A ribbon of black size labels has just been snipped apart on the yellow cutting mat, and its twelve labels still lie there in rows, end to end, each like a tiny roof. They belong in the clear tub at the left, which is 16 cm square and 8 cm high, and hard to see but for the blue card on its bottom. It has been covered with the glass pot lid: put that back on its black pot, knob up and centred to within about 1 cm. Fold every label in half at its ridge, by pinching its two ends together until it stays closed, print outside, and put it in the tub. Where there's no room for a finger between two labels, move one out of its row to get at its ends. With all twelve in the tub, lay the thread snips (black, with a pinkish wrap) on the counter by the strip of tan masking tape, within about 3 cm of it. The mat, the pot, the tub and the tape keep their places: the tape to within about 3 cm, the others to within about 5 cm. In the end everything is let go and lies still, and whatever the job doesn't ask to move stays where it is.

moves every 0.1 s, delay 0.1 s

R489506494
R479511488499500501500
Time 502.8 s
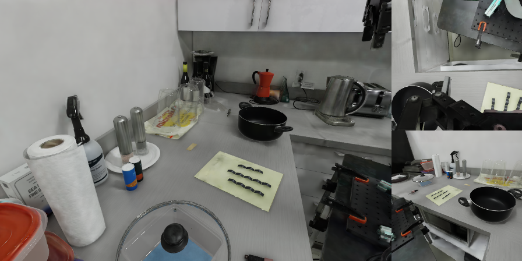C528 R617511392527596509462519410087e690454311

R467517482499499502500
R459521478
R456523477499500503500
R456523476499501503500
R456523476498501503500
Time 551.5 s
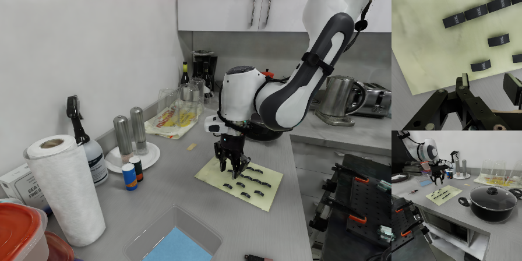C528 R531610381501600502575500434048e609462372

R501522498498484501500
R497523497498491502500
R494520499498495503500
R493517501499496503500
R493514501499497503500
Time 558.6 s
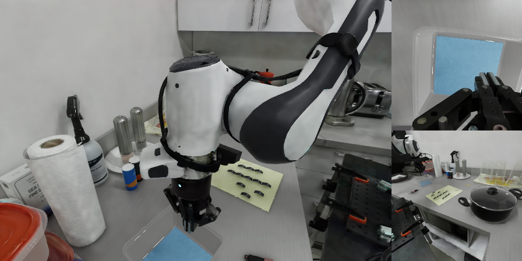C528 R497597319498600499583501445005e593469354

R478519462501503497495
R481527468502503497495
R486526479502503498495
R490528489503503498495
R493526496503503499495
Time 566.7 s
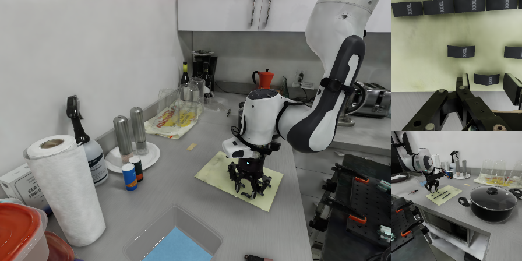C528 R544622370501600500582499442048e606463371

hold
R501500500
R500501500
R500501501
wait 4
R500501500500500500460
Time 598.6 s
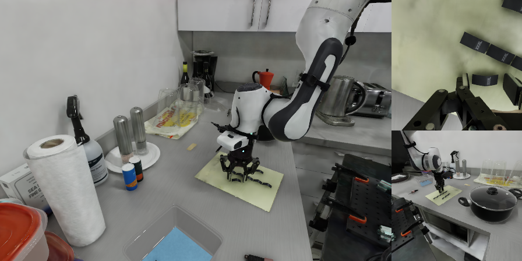C528 R540622388500600500599500486047e609468380

R500500500500500500460
R500500500500500500460
R500500500500500500464
R500500500500500500473
R500500500500500500482
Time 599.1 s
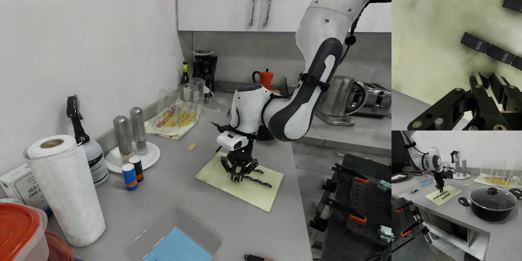C528 R540622388500600500599500486009e609468380

R500500500500500500491
R500500500500500500495
R500500500500500500495
R500500500500500500495
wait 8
R500490500
R500480500
R498466495
R497453491
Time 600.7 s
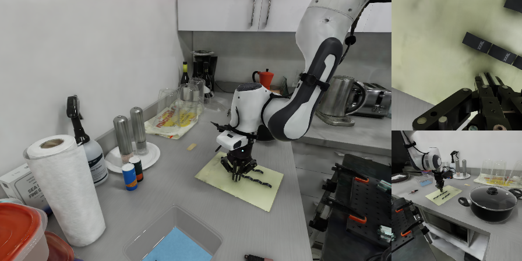C528 R538620387499600500599501486005e610466379

R494451480
R492454472
R492464463
R491473458
R489479456
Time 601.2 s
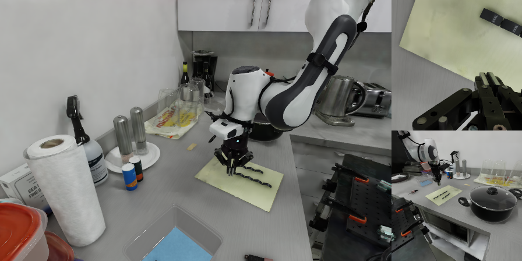C528 R531608379498600501599502487005e612461374

R487482455
R484483456
R482482458
R480482459
R480483459
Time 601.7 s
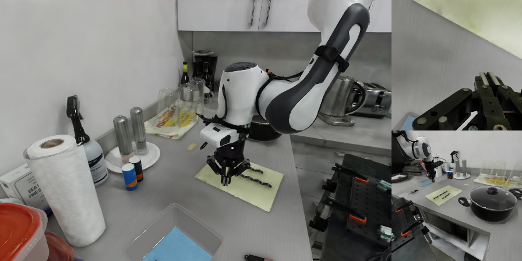C528 R522603361499600501599502488005e609460367

R479484459
R479486458
R478488457498502498495
R477490456498502498495
R477493455497501498495
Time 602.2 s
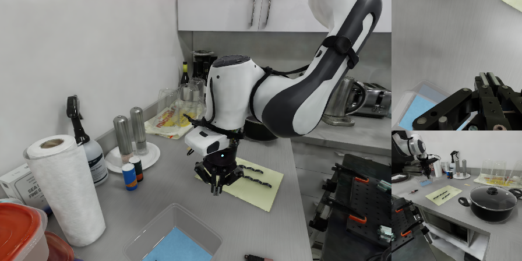C528 R515599348498600503599502487005e605461362

R476496454497501498495
R476497455497501497495
R475499455497501497495
R475499455497501497495
R474500455497501497495
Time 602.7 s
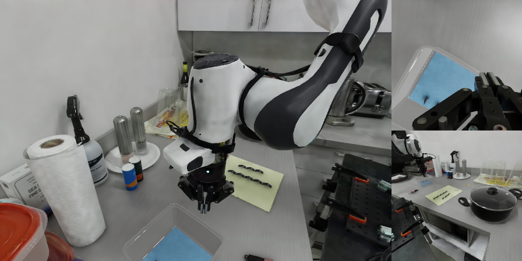C528 R505597332498600502599502488005e599465357

R474504456498501497495
R474507457498501498495
R476518462
R479526469
R485524481
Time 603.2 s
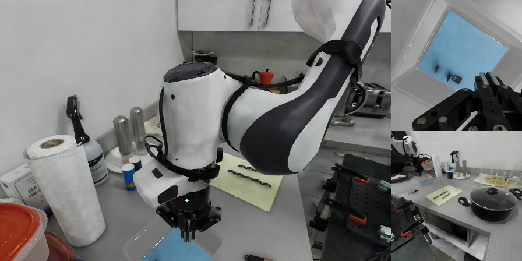C528 R497600316498600500599502487005e591471353

R489526490
R492524497
R494521500
R495518500
R495514499
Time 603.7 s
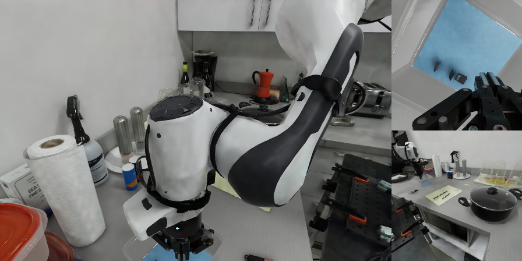C528 R496610313501600501599499487005e586478351

R494511498
R495509498
R495508498
R495508498
R495508498
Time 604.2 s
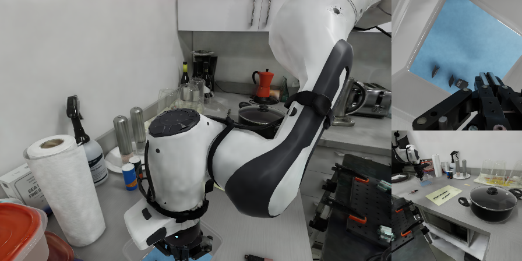C528 R495614313501600501599499487005e584482351

R495505498
R496503498
R496500498
R496499498
R496498499
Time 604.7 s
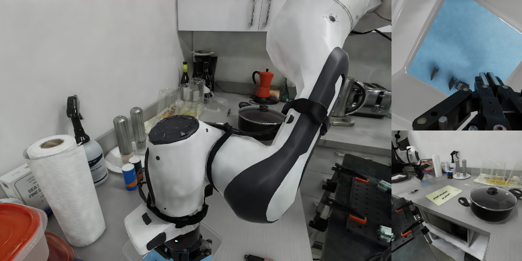C528 R495616313501600501599499487005e583483350

R496498499
R497499499
hold
hold
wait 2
R500498500500500499514
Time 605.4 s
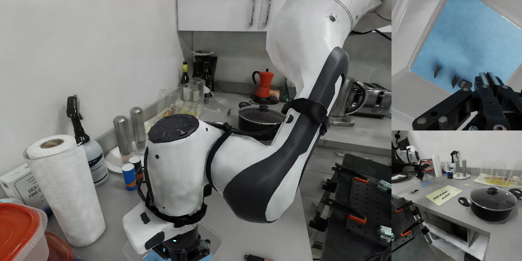C528 R494616313500600500599500487005e583483350

R500496500500500499512
R500487500500500499511
R502479500
R505466502500501499500
R510453504500502498500
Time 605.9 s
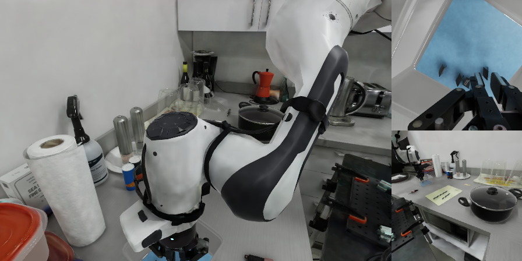C528 R492613312498600500599502486017e585480351

R520449514500506497500
R531449522500509497500
R542461532500513497500
R550473538500515496500
R555483540499517496521
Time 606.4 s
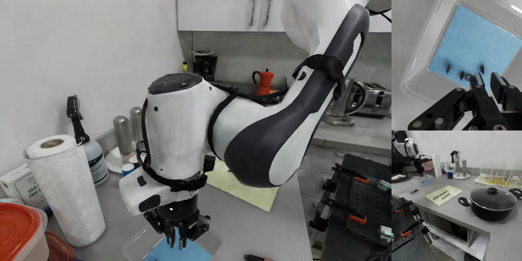C528 R496600321498600501597502474018e591472353

R555489538499518498521
R553492537499518499518
R553493536499520499510
R552493537499522499500
R545493531499520499500
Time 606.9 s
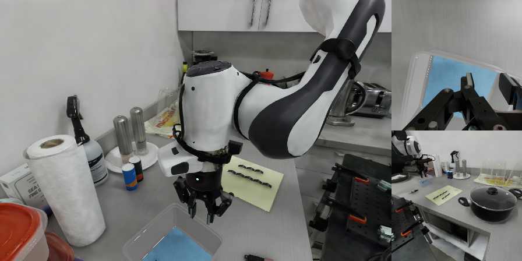C528 R508600334499600500589501455038e599464356

R544494531500522499500
R544495530500524499500
R544496530500527499500
R544497531500528499500
R543497531500529499500
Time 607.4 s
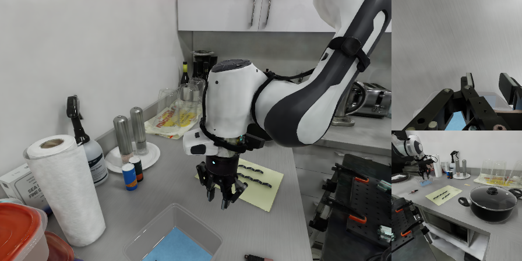C528 R519601345500600500572500431038e605459357

R542498530500529500500
R542498529500529500500
R542498528499529500500
R542498527499529499500
R541498527499529499500
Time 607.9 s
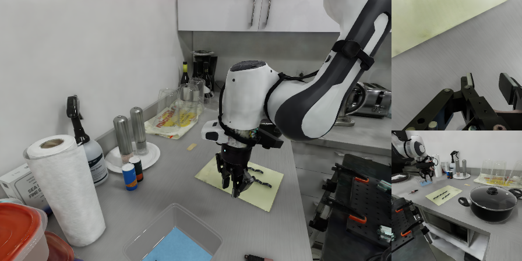C528 R529603357500600500544500410038e610455358

R540499527500529499500
R540499527500529500500
R540499526500530500500
R541499526499530500500
R541499526499530499500
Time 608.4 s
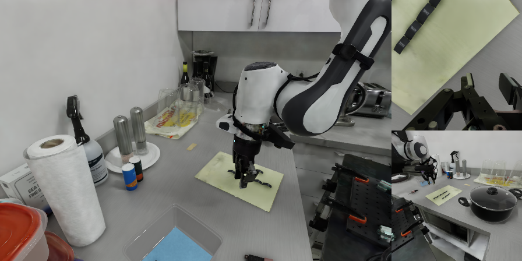C528 R539605369500600501510501400038e614453359

R540499526499529499500
R539500525499529499500
R539501525499529500500
R539505524499529500500
R539508524499529500500
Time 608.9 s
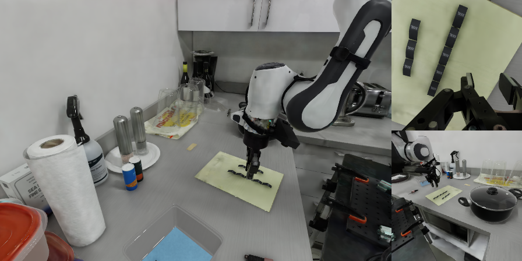C528 R549607380500600501475500403038e616453361

R536515519499526499500
R530520514499521499500
R524523508499517499500
R518520502498511499500
R513520497498507499500
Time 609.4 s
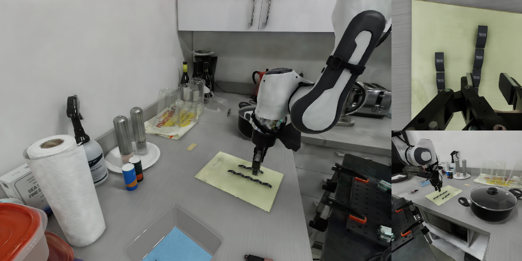C528 R557613388499600501452501412038e616454363

R509519494499504499500
R507518494499503499500
R506516495
R506515495
R505514497
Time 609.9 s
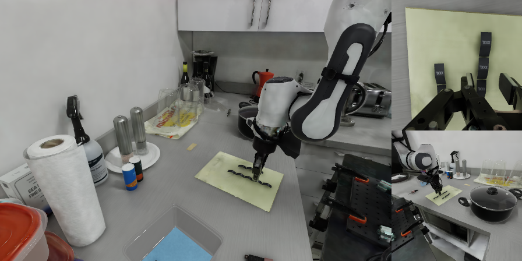C528 R558618388499600501449500414038e611457366

R505514497
R505511497
R505508497
R505505497
R505503497
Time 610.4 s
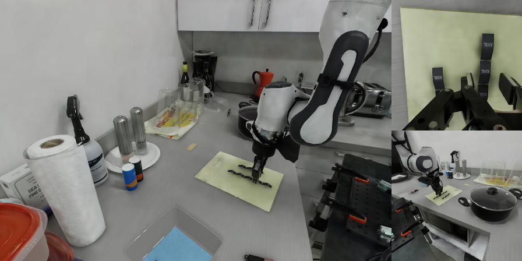C528 R558621388499600500449500414038e609459366

R505502497
R504501498
R504501498
R503500499
R503500499
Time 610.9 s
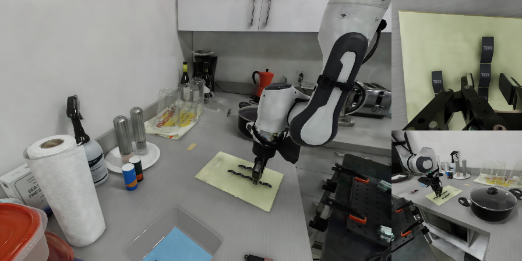C528 R559622387500600500448500414038e609459367

R502499499
R502499499
hold
hold
R501500500
R500501500
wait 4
R500501500500500500462
R500501500500500500462
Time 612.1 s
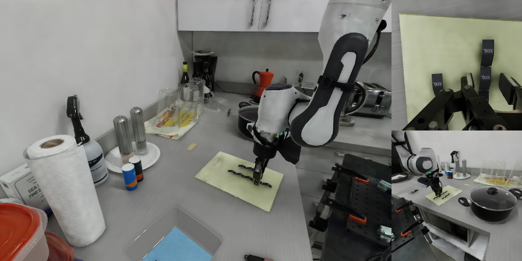C528 R559622387500600500448500414035e609459367

R500501500500500500464
R500501500500500500474
R500501500500500500483
R500501500500500500488
R500501500500500500488
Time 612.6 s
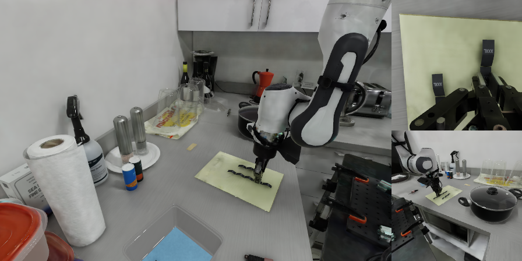C528 R559622387500600500448500414012e610459366

R500501500500500500488
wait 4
R499490500
R499479500
R499467500
R499455498
R496458490
R494465481
R494484477
R495499476
